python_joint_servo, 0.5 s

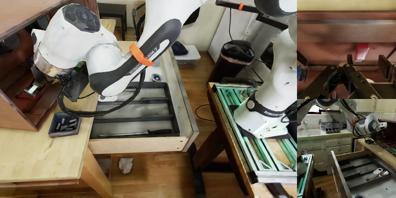R joints 7 42 -7 -89 -28 174 37, 857 43 53, 69 -9 -72, 12 99 -1, 48. Camera 494 381 414, -3 -67 -74, -100 -2 6
arm.servo_j([0.124, 0.739, -0.124, -1.558, -0.484, 3.035, 0.638])
arm.gripper.move(0.048)

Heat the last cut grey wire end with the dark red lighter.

arm.servo_j([0.036, 0.841, -0.022, -1.425, -0.459, 3.008, 0.524])
